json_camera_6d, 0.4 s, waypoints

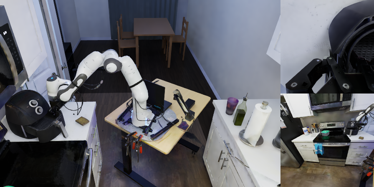R -668 164 1668, -14 78 60, -37 52 -77, 35. Camera 1160, 0 -83 -56
{"arm": {"position": [-0.668, 0.164, 1.668], "rotation": [0.917, 0.335, -0.218, -0.373, 0.522, -0.767], "gripper": 0.035}}

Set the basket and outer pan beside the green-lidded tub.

{"arm": {"position": [-0.666, 0.163, 1.667], "rotation": [0.916, 0.337, -0.219, -0.374, 0.520, -0.768], "gripper": 0.000}}
